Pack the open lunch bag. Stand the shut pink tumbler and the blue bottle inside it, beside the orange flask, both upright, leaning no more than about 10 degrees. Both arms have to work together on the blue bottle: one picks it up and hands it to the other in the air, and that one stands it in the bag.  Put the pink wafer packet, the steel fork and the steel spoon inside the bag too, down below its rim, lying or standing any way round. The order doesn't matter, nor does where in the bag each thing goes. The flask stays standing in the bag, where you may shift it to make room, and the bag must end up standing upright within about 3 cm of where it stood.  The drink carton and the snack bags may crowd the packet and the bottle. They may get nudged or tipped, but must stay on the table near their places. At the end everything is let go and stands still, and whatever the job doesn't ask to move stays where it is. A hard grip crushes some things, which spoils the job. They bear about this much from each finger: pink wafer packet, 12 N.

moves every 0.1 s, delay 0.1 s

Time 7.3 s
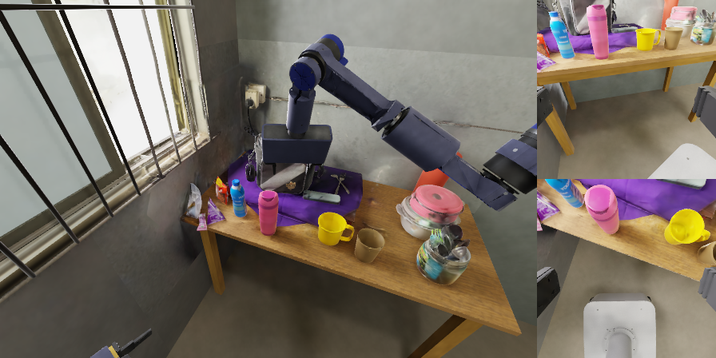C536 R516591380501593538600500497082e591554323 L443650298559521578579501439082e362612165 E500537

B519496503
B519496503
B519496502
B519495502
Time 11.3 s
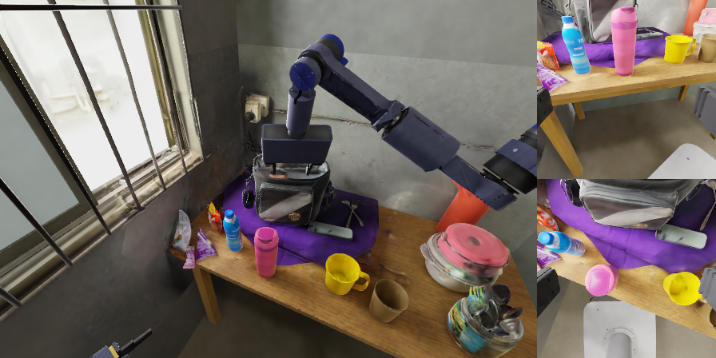C537 R516589377501593538600500497082e591552320 L443648296559521578579501439082e362610162 E500537

B518496502
B518496502
B518496503
B519496502
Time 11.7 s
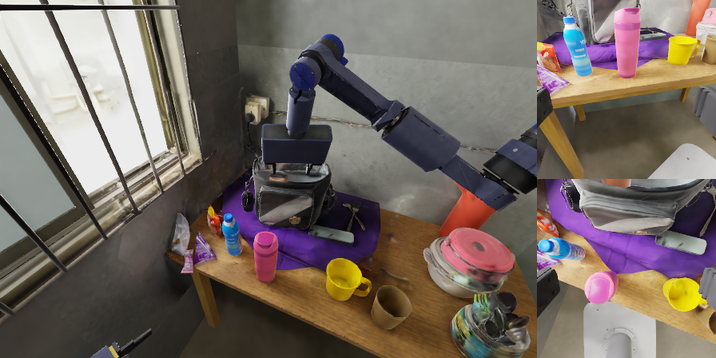C537 R517590379502593537600500496082e591553321 L443649298560521577579501438082e360612166 E500537

B519496502
B519495503
B519495503
B519495502
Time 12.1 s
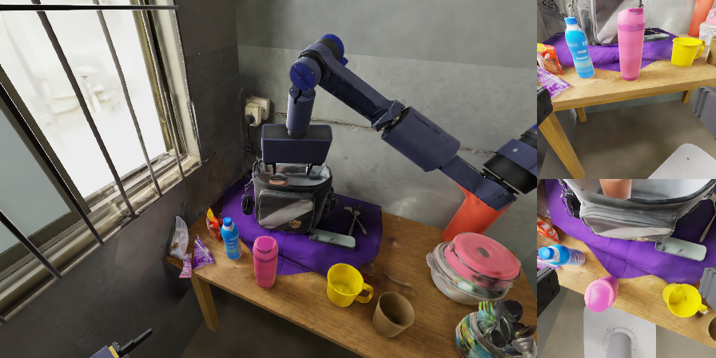C535 R515593380501593538600500497082e590555323 L442651298559521578580501439082e361614165 E500537

B519496502
B519496502
B519496502
B519496503
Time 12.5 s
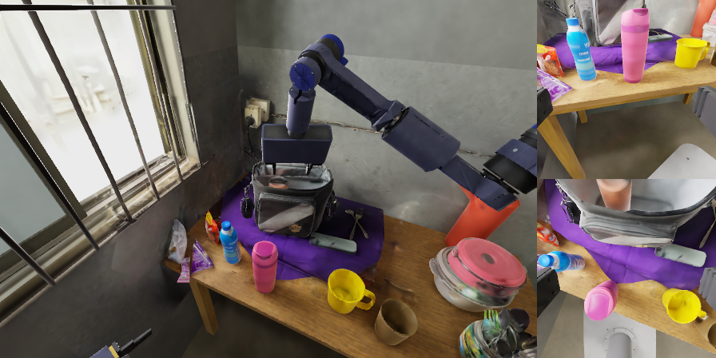C536 R518592382501593538600500497082e593554324 L446650300559521577579501439082e364613167 E500537

B519496503
B519496502
B519496502
B519496502
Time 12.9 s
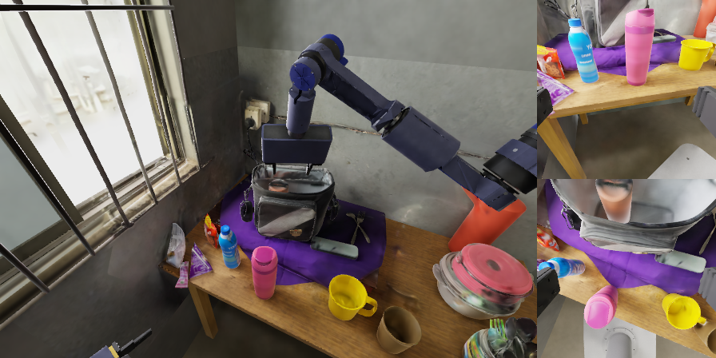C537 R517589376502593537600500495082e591552317 L443648296561521576578501438082e359611165 E500537

B519496502
B519496502
B519496503
B519496503
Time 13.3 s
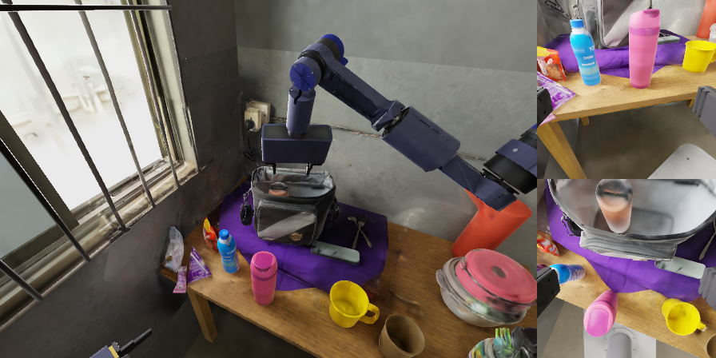C537 R517591379501593538600500497082e592553322 L444649297559521578579501439082e363612164 E500537

B519496503
B519496502
B518495502
B518495502
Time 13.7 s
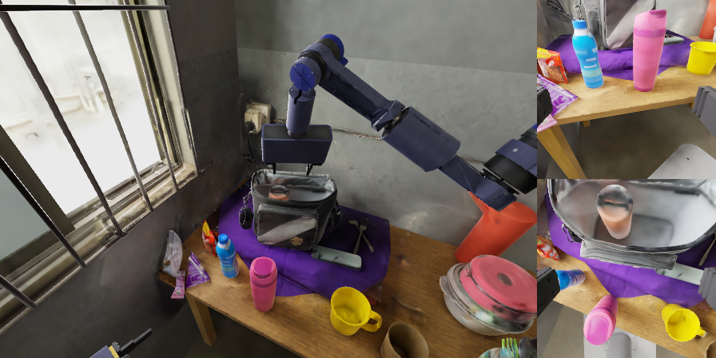C537 R517592378502593538600500496082e592555320 L444651297560521577579501438082e361613165 E500537

B518495502
B519496503
B519496502
B519496502
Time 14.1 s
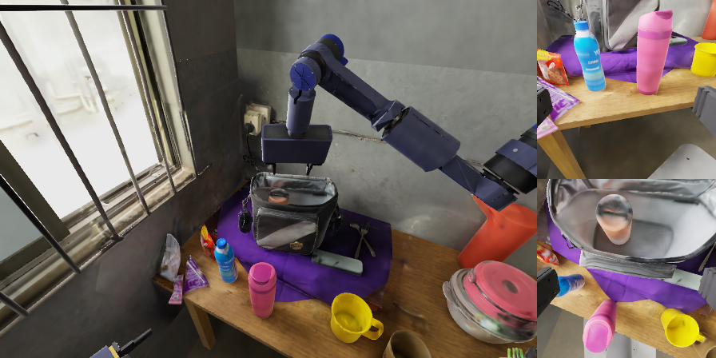C537 R516589381501593538600500497082e591551324 L443647300560521577579501439082e361610167 E500537

B519496502
B519496503
B519496503
B519496502
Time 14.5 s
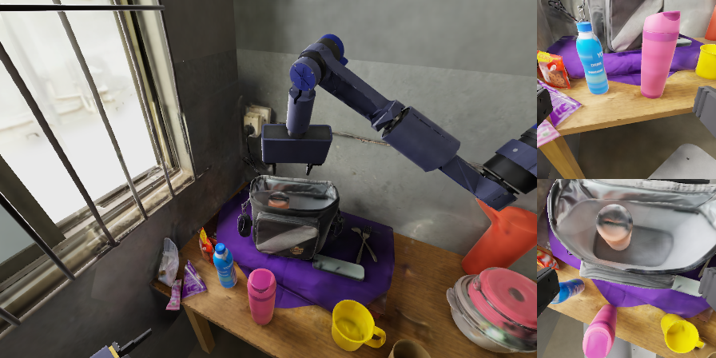C536 R514590384501593538600500497082e589552327 L441648302559521578579501439082e360611169 E500537

B519496502
B519496502
B519496502
B519496502
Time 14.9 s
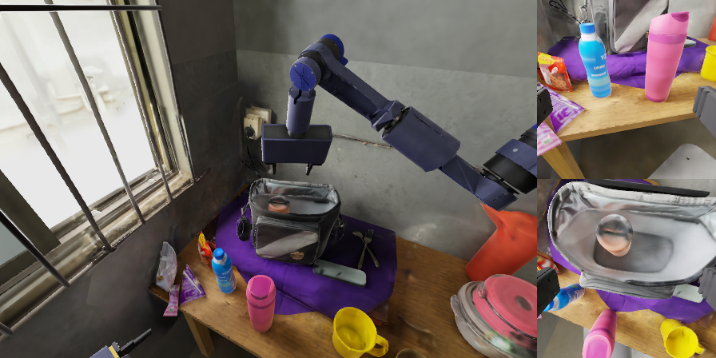C536 R513589377501593538600500498082e588552321 L441648294558521578580501440082e361611160 E500537

B519496503
B519496503
B514496502
B509497501
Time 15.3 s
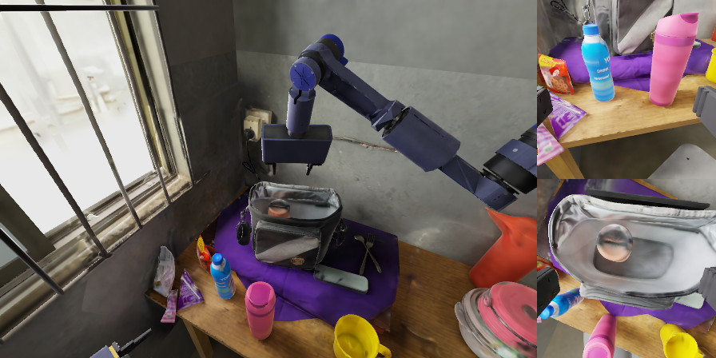C536 R517591380501593538600500497082e592554323 L445650298559521578579501439082e364612165 E500537

hold
hold
hold
E460563
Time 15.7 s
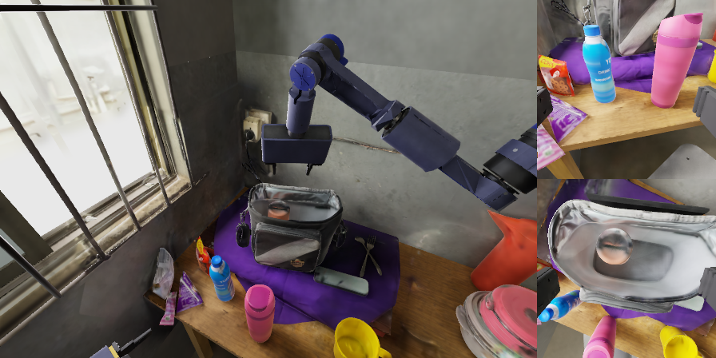C536 R516587382501593538600500497082e591549325 L443645300559521578579501439082e362608168 E499539

E460563
E483526
hold
hold
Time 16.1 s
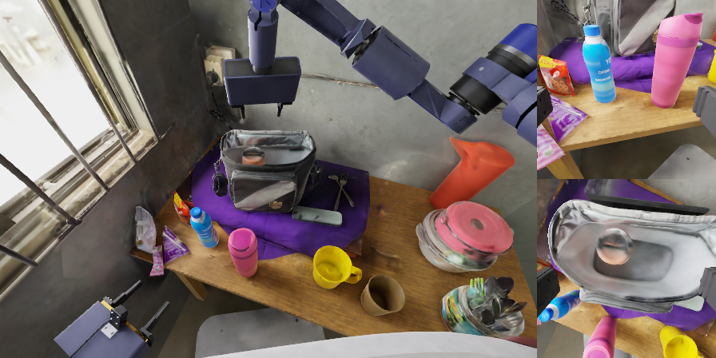C549 R495587379496593537599500510082e577550332 L434646288549521585587501450082e371608146 E492550

R498504490499499500500
R496508479498497500500
R492515463496495499500
R490521451495495499500
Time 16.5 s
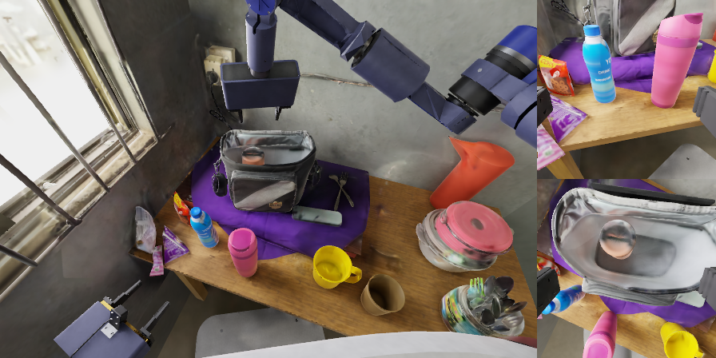C549 R494588373496593536599500513082e577551332 L434646288548521585587501450082e372608146 E492550

R488524443495494499500
R487525441494493498500
R487527441494493498500
R487529442495494499500
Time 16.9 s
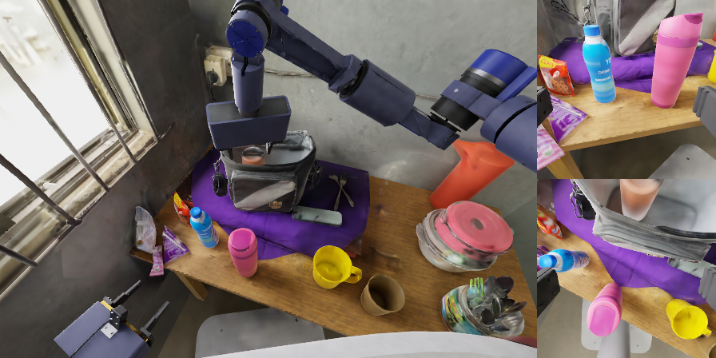C549 R488599350495596528598499521082e574559331 L434646288548521585587501450082e372608146 E492550

R489535446495495499500
R489540449495495499500
R492548460497497500500
R494552470
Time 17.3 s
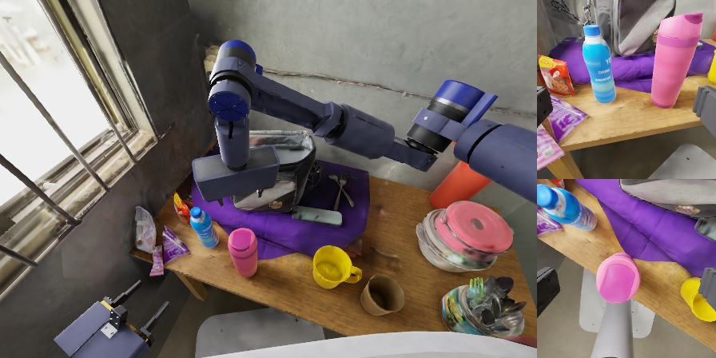C549 R483614328494598521596500528082e569570329 L434646288548521585587501450082e372608146 E492550

R496542481
R497530488
R499514494
R500504498
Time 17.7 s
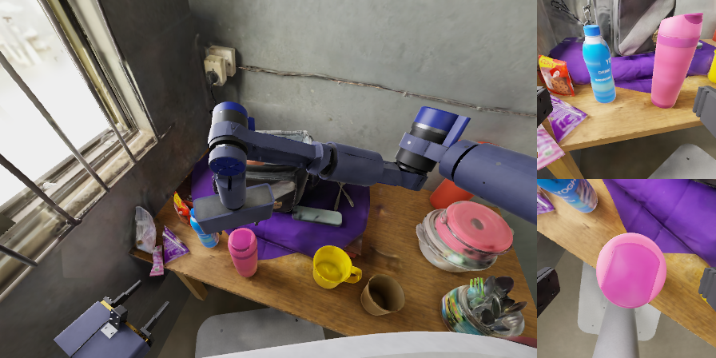C549 R482630321494598520596500528082e568580326 L434646288548521585587501450082e372608146 E492550

hold
hold
R501510499
R503521498
R503527498
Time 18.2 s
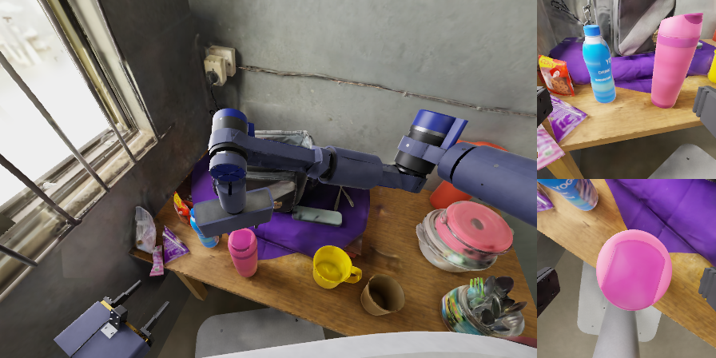C549 R481633320494598520596500529082e568581326 L434646288548521585587501450082e372608146 E492550

R501528499
R501528500
R501528499
R500526500
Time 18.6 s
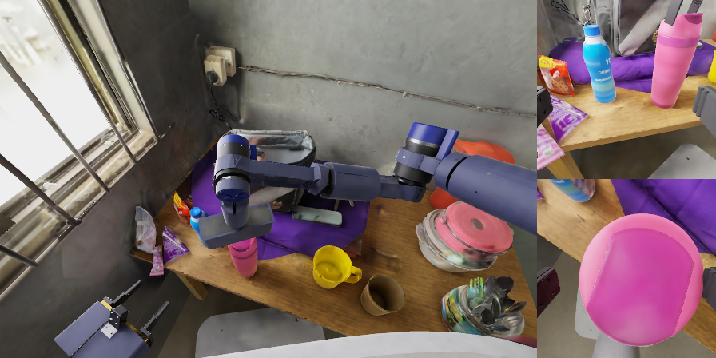C549 R481644319493598520596501529082e570587324 L434646288548521585587501450082e372608146 E492550

R500523500
R500512500500500500478
R499508498499500500477
R500501500500500499482
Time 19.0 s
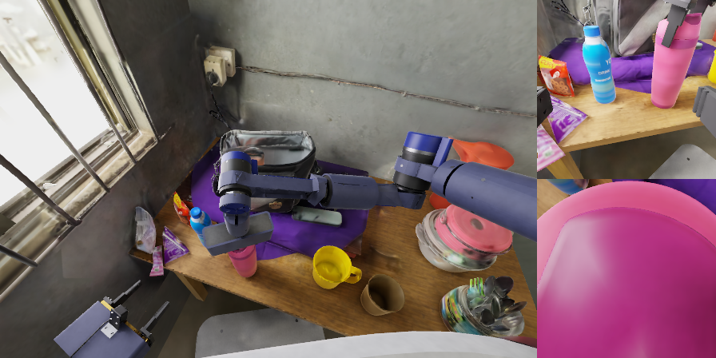C549 R481651319493598520596500530079e571591324 L434646289548521585587501450082e372609146 E492550

R500501500500500500482
R500501500500500500482
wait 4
R500488500
R500476500
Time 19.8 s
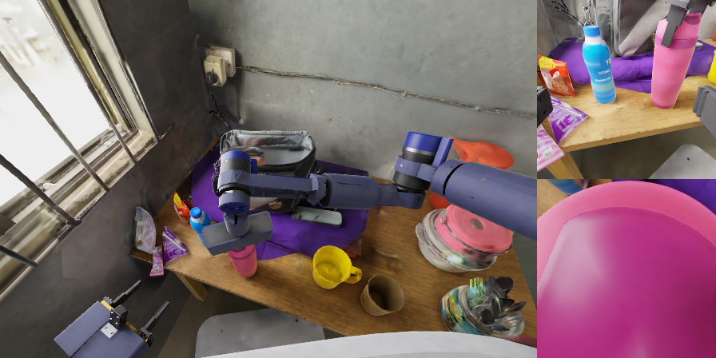C549 R482651320494598520596500529079e570590324 L434646289548521585587501450082e372609146 E492550

R500462499
R499451500
R499442500
R499437500
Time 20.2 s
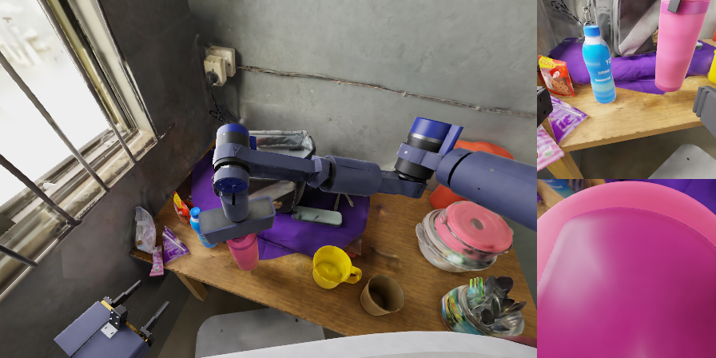C549 R483635320495598520596499528079e569582326 L434646288548521585587501450082e372609146 E492550

R499436500
R499436500
R499436500 L498505509
R499436500 L497511519501500499500
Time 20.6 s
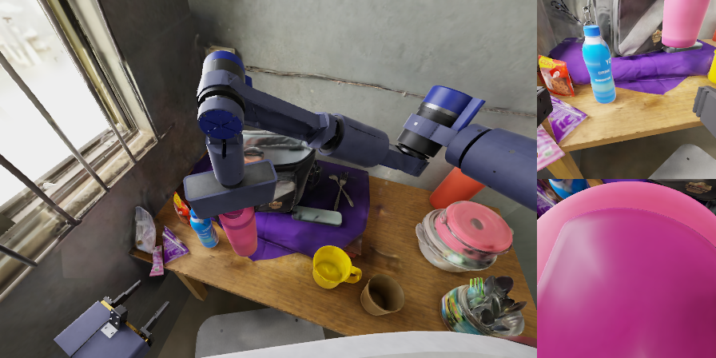C549 R483608320495598520596499528079e564568328 L434646289548521585587501450082e371610147 E492550

R501436504e496450501 L495519536503501499500
R503437509e502445501 L494525549503502499500
R508445524500502500490 L494527556504503498500
R513453537500503500490 L494528558505503498500
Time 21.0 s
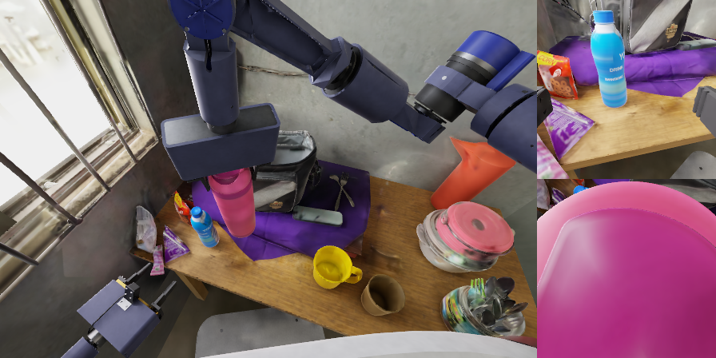C549 R482585321494598519596500529079e562551328 L432654302550519585586500449082e368621159 E492550

R518469549500504500490 L501528557504502499500
R520482556501505501490e529474506 L508528554
R521492559500506501490e529479506 L511520539
R522496560500506500490 L512512526
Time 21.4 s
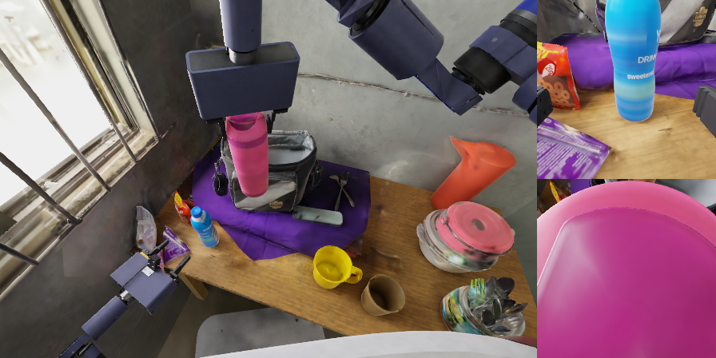C549 R491571343496598520597500523079e571539329 L434668326553514584585501447082e369637183 E492550

R522499560500505500490 L507505513
R522499559500505500490 L502501504
R521501556500505500490
R519502553500505500490
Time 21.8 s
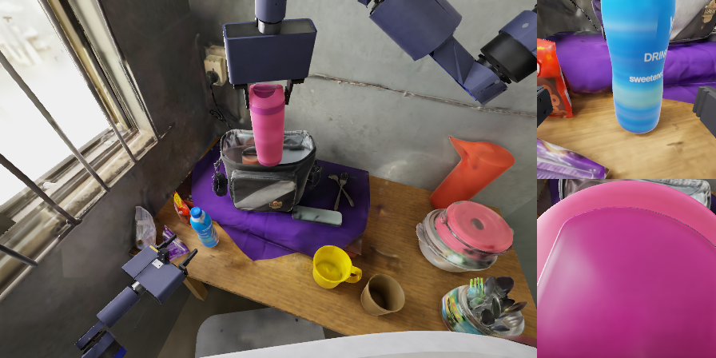C549 R500571368497598520599499517079e578536331 L436671331553514584585500447082e372640188 E492550

R512510533500504500490
R505517513
R501512503
R500503501
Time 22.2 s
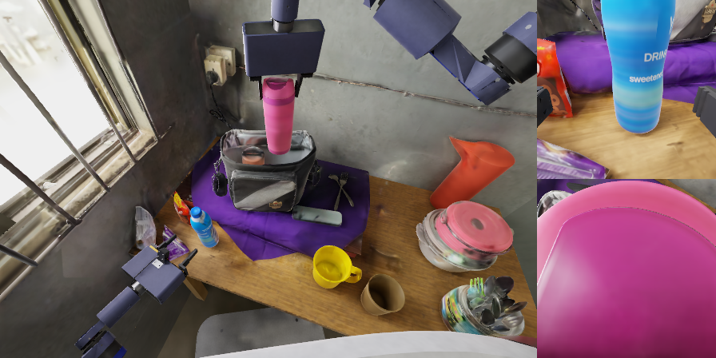C549 R506576381499598520599499512079e580536331 L436671331553514584585500447082e372640188 E492550

hold
hold
R499512499 L507501505
R499524499 L513501510
R500536500 L519501514
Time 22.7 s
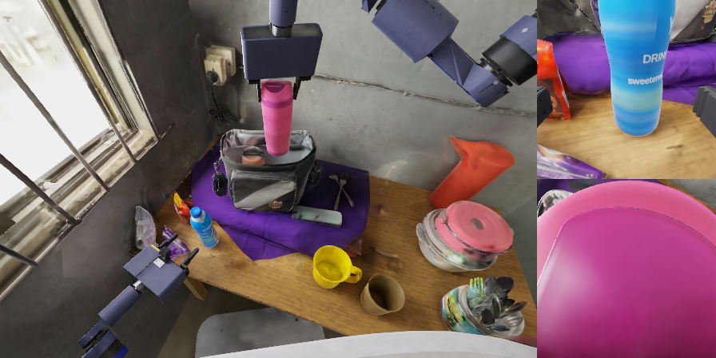C549 R505578380498598521599499512079e580539331 L438671332553514584585500447082e373641190 E492550

R501546500 L521502517
R500552500 L518501517
R500554500 L513501516
R500554500 L511502517
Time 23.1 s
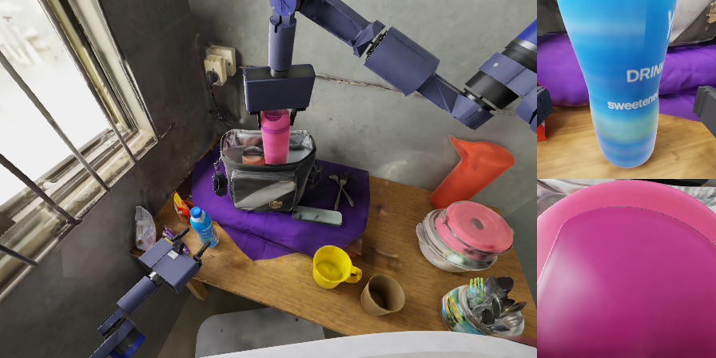C549 R505599380498598520599499512079e584550333 L445672338553514584585500447082e378644196 E492550

R500554499 L511502517
R500552499 L510501516
R500549499 L508501515
R500538500 L504500509
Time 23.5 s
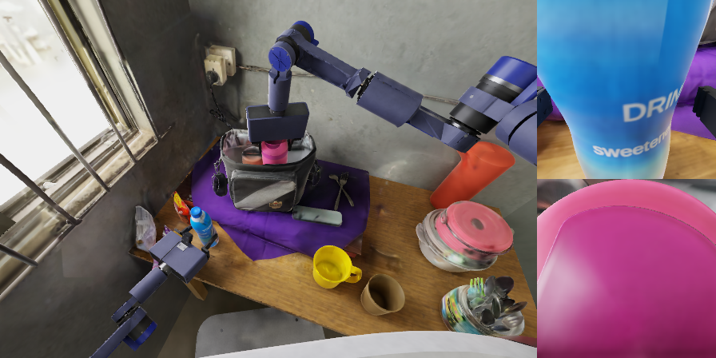C549 R505621380498598520599499512079e586563334 L450673345553514584585500447082e382646202 E492550

R500529500 L502499502
R500521500
R500517499
R500508499500500500514 L500501500500500500460
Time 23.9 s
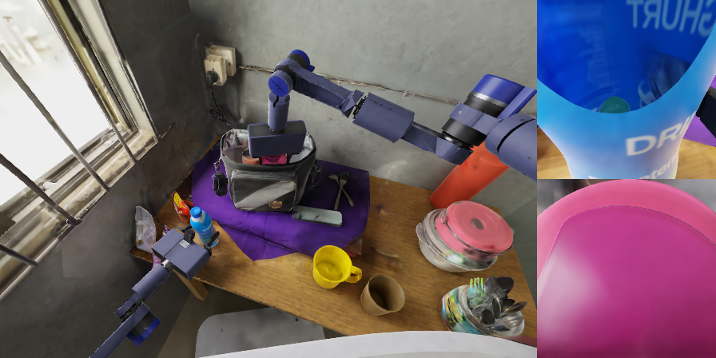C549 R505632380498598520599499513079e587569333 L451673346553514584585500447082e383647204 E492550

R500502500 L500500500500500500460
L500499500500500500470
L500500500500500500481
L500501500500500500481
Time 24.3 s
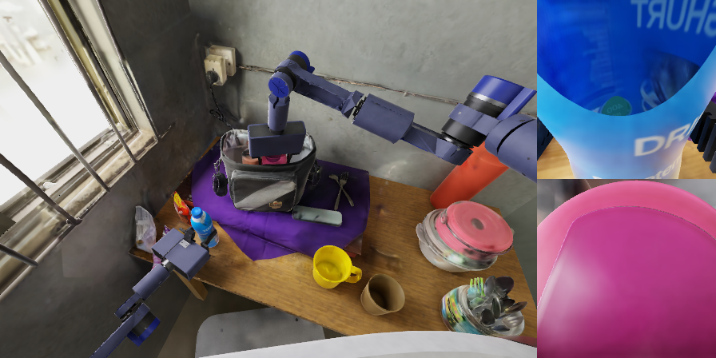C549 R505632380498598521599499512083e587569333 L451673346553514584585500447060e383647204 E492550

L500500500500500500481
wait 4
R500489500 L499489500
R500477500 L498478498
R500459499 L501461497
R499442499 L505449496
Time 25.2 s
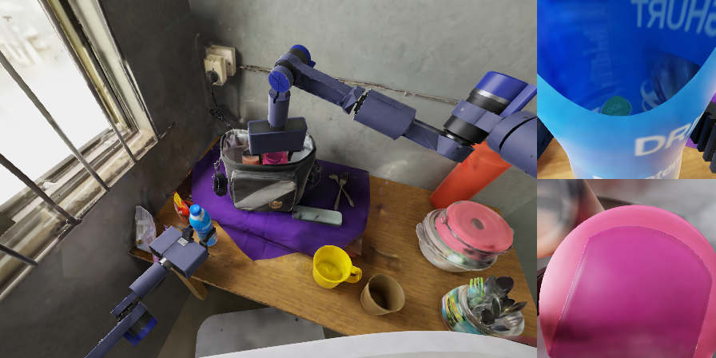C549 R505627380499598520599499512083e586566333 L451667346552515584585501447060e380646204 E492550

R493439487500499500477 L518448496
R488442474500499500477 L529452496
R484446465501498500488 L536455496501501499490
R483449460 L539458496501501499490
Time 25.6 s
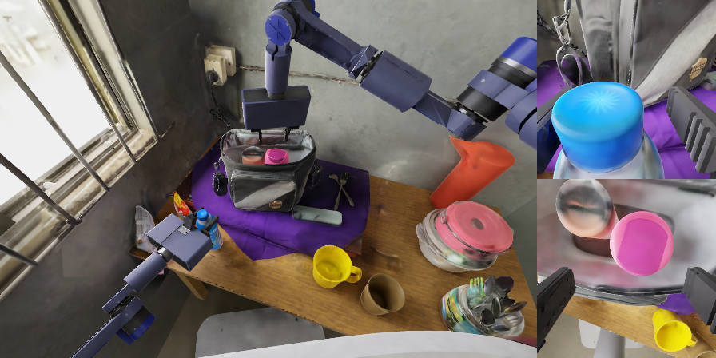C549 R503603373498598520599499512063e584554334 L459646344553514584585501447048e377645208 E492550

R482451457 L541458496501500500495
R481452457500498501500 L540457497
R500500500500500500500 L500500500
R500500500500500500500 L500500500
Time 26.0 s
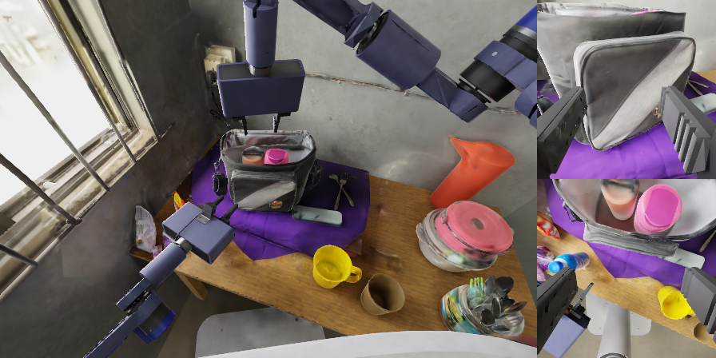C549 R495584358497598521599500515061e577544332 L473631342553512584584501446042e385648214 E492550

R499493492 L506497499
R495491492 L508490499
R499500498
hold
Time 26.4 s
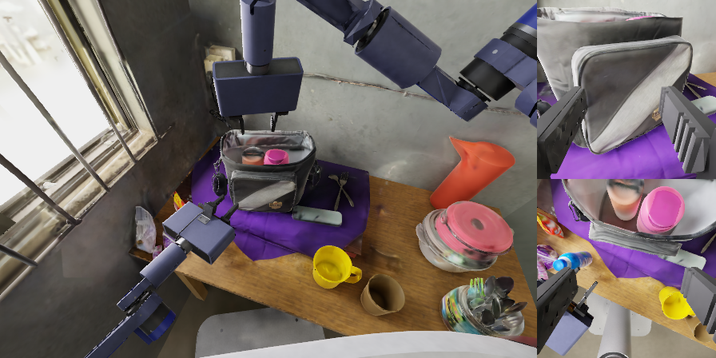C549 R494583357496598521599500515061e577544332 L475630342553512584584500446042e385648214 E492550

hold
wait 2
L494504494500500500540
L489508487500500500540
L480518474499500501528
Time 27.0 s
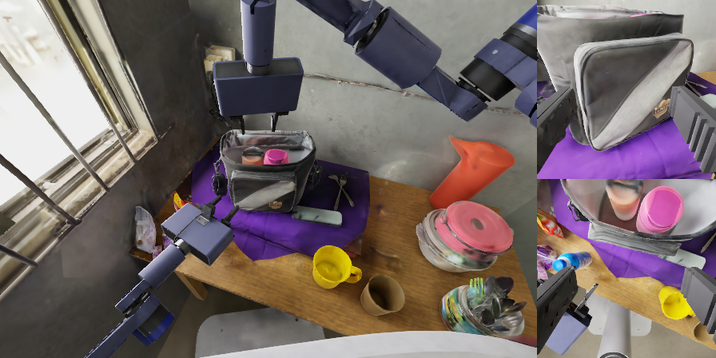C549 R494583357497598521599500515061e577544332 L473631341553513584584500446062e384647211 E492550

L473524465499500501512
L468534467
L465541472
L465547484
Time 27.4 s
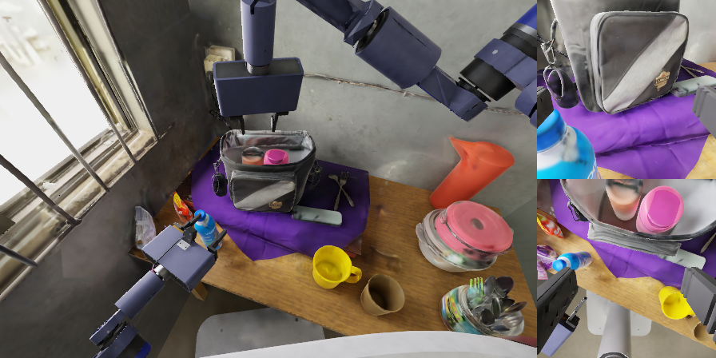C549 R494583357497598521599500515061e577544332 L461641329553512584584501446082e378643194 E492550

L466550495
L468548501
L470546504
L478534504
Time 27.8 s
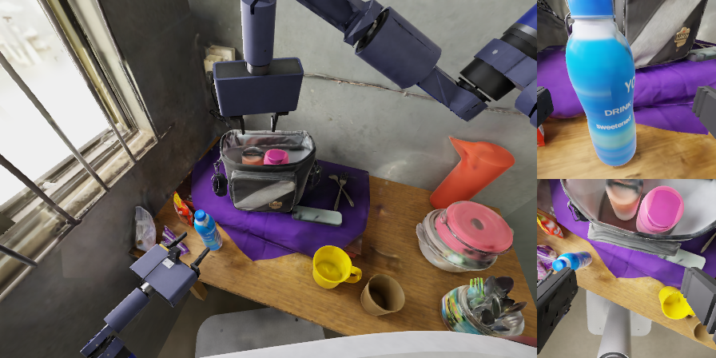C549 R494583357497598521599500515061e577544332 L447662327553513584584501446082e376640185 E492550

L485522503
L493509502
L498503501
hold
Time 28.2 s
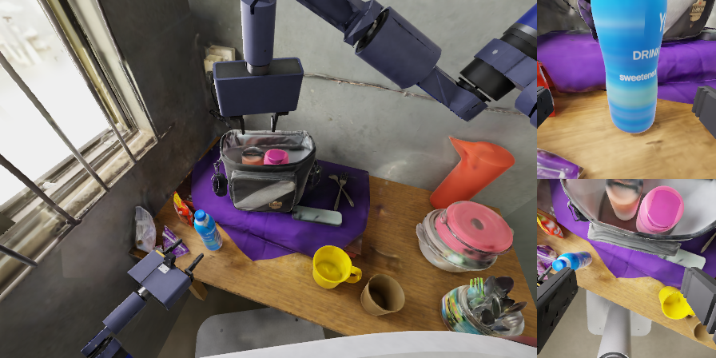C549 R494583357497598521599500515061e577544332 L441671328553514584584501446082e376640186 E492550

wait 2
L505500506
L511501511
L516501516
L518502519
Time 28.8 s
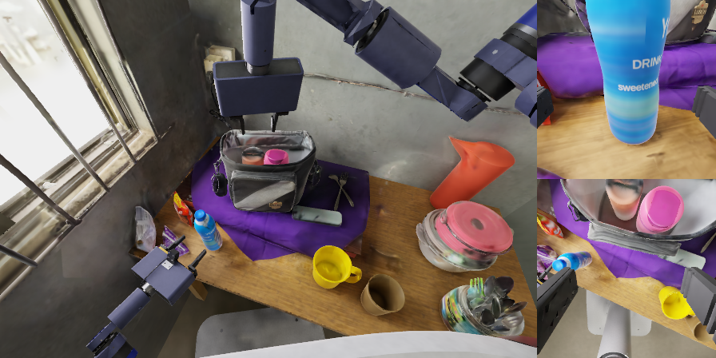C549 R494583357497598521599500515061e577544332 L444671331553514584585501447082e378642188 E492550

L515501519
L512501517
L510502516
L510502516
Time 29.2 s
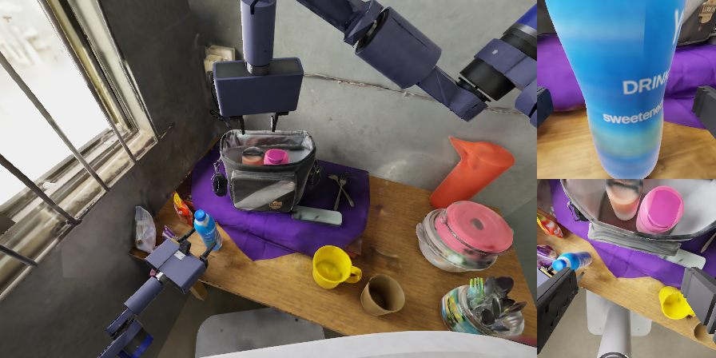C549 R494583357497598521599500515061e577544332 L450672338553514584585501447082e383645196 E492550

L509501516
L509501515
L505501508500500499460
L502500502500500499460
